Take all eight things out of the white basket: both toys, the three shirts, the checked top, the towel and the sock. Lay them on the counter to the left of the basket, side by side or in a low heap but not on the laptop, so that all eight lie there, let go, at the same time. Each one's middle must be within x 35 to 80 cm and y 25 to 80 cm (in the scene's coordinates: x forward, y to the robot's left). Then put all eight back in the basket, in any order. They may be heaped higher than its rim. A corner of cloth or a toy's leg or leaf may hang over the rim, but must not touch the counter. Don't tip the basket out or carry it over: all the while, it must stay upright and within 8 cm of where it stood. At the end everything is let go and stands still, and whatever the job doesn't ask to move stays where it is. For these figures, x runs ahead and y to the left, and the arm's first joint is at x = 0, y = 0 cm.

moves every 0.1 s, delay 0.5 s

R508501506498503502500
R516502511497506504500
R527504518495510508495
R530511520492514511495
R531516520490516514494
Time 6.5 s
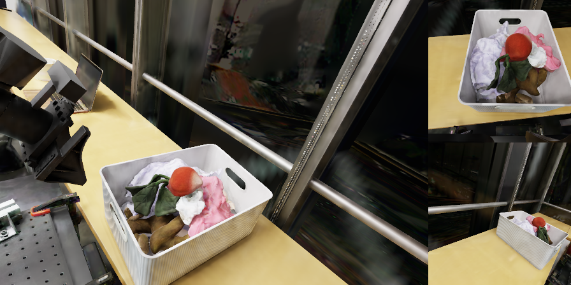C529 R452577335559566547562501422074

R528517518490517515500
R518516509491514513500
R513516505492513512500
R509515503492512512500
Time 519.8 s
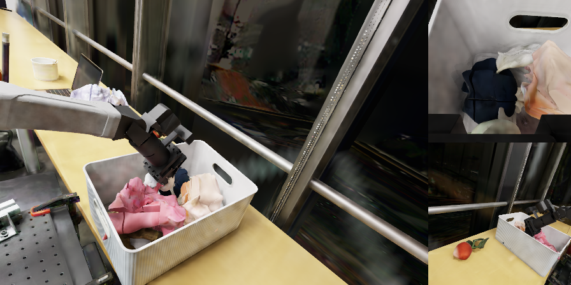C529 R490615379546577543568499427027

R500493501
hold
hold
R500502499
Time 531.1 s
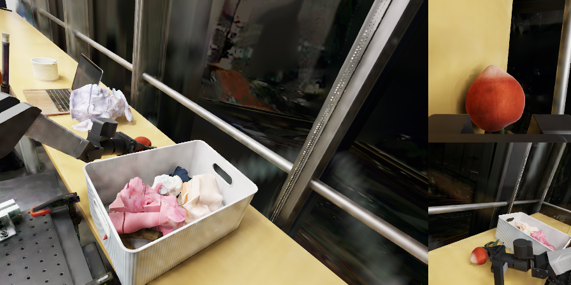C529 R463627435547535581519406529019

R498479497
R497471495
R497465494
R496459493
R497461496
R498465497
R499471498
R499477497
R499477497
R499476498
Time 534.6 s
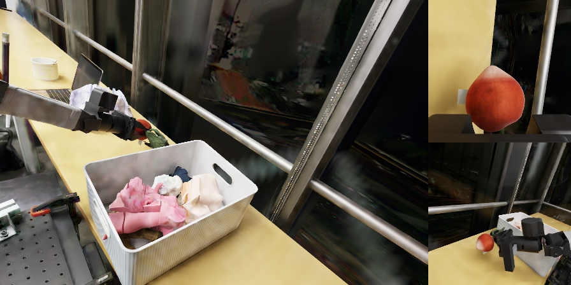C529 R462603432546541579522409535019

R530473465496507503490
R529476467497507503490
R526475471499506502490
R529471471500507501490
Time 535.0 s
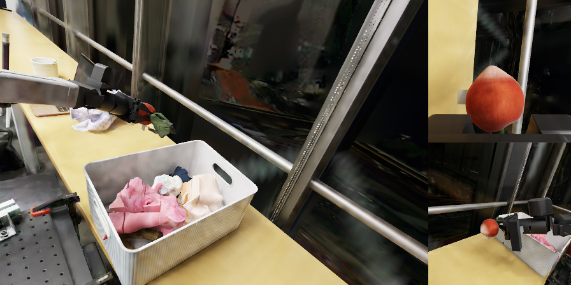C529 R466587430546544577525410536018

R531474469500508501490
R531478469499508501490
R532482468499508501490
R532486469498507502490
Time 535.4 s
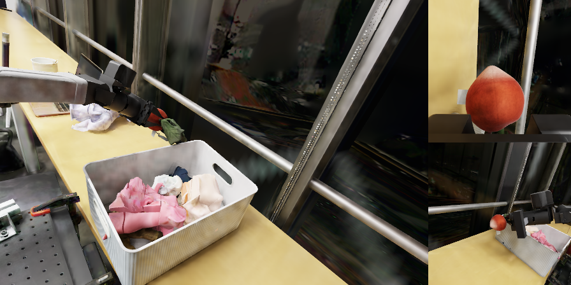C529 R478586419551551569532414540018

R529490473498506502490
R530499475498506503490
R531511475496507504490
R528520477495506505490
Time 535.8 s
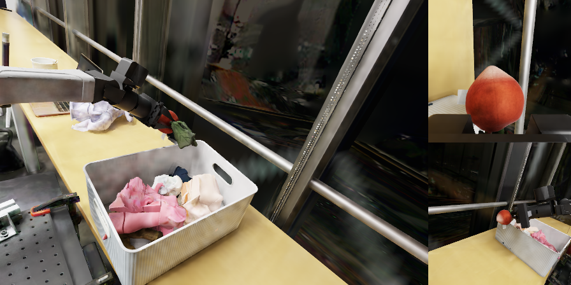C529 R487582411555553565536415538018

R525529479494505506490
R521529482495504506490
R518524486496503504490
R512514493498502502490
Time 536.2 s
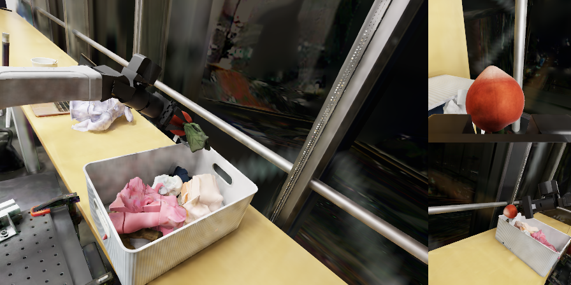C529 R499577401560553559540415535018

R508510496
R507508498500500501490
R507509498
R508512497500501501490
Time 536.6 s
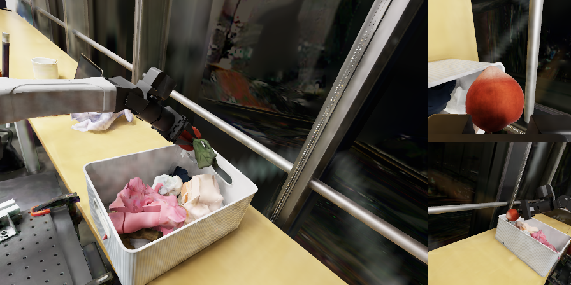C529 R506586395560559553546420537018

R509514496
R508516497
R508518498499501501490
R507517499
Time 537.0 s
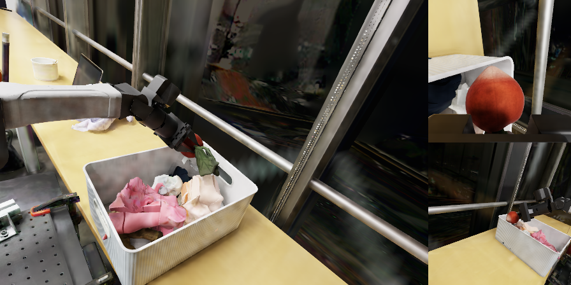C529 R508589393560562552549421538018

R507513499
R506508500
R506505500
R506503500
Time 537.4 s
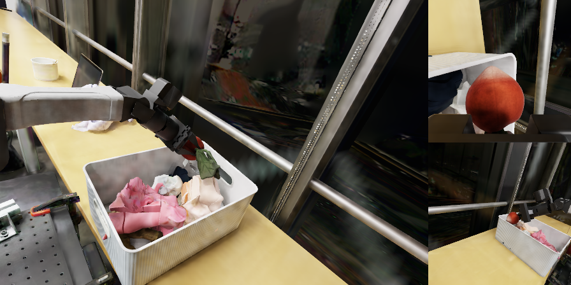C529 R509592392559563550550422538018

R506504500
R505504500
R505504500
R503505500
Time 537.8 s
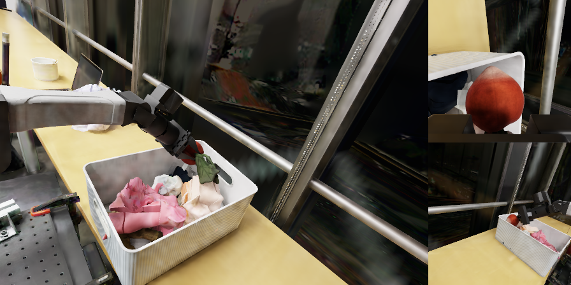C529 R509594392559564550551423539018

R501504500
hold
hold
R500498501
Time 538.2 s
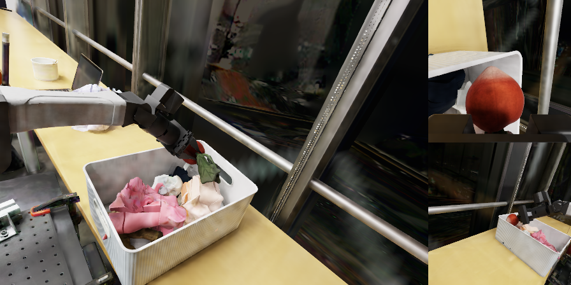C529 R510594392560562550550422537018

R500498501
R500498501
R499498501
R500498501
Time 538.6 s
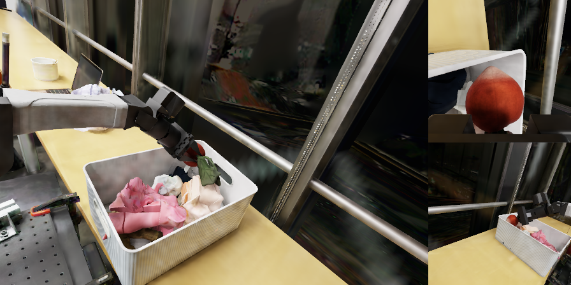C529 R511596392559563550551422538018

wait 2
R500498500
R499501500
R498504499
R498505499
R497507498
R497504498
R498499499
R498494499
R497491499
R496491498500500500514
R496491498500500500510
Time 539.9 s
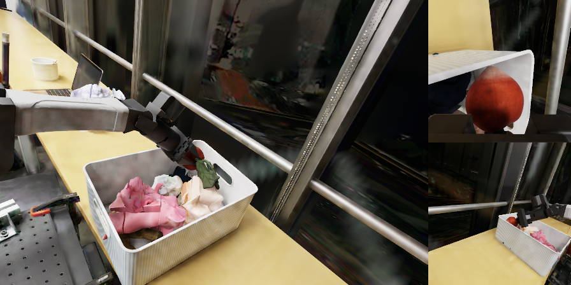C529 R510600391559564549551423539017

R497491497500500500508
R497492497500500500495
R497491497500500500505
R498491498
